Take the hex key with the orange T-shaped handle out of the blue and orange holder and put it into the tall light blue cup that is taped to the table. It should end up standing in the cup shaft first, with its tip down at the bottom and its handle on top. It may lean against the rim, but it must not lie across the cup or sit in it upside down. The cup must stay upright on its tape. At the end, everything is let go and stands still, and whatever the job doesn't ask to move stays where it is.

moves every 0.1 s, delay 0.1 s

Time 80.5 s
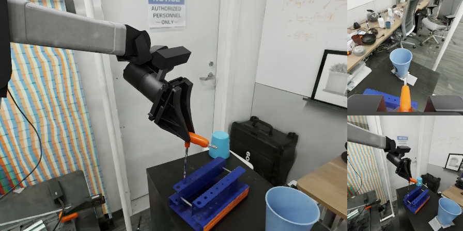C524 R508554345573547450444499417016

R504474501502500496490
R503484501501500497490
R503487501
R503487501501500497490
R503487501501500497490
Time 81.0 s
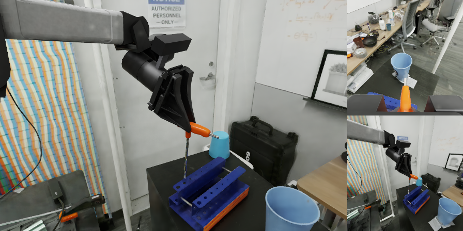C524 R508549345573547451444500417016

R502490501
R501493500
R501495499
R501497499
R500497500
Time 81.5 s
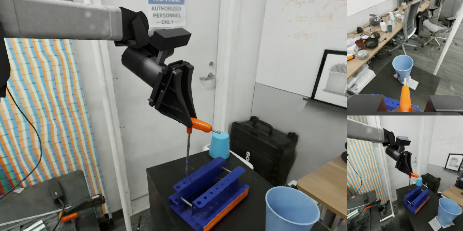C524 R509546345574546451444502417016

R500498500
hold
hold
hold
R512486494501496500490
R525472488500492500490
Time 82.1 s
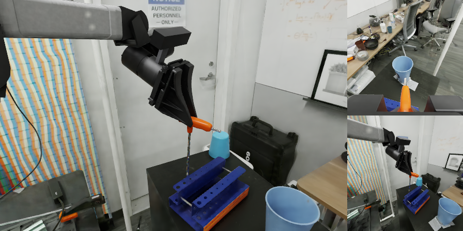C524 R509546345575545451444502417016

R537463478498486502490
R542463472495480506490
R539476475492477509490
R535490482491476510490
R533499490492475510490
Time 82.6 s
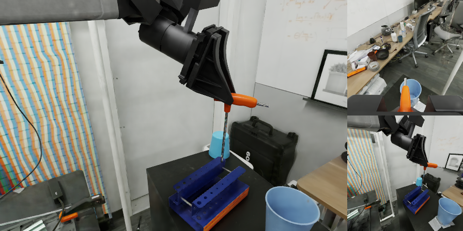C524 R527529334582542462454509411016

R522504500494479509490
R526504500496480507490
R533507499497480506490
R541509495497480505490
R533517498497484506490
